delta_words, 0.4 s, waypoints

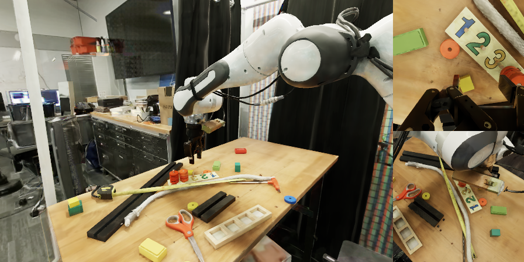R -17 325 806, -1 100 2, -49 1 -87, 56. Camera 406, -1 24 97, 100 4 0

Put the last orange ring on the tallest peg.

R right 35 up 1 away 14 tipnear 2 cw 31 tipright 1 open 1
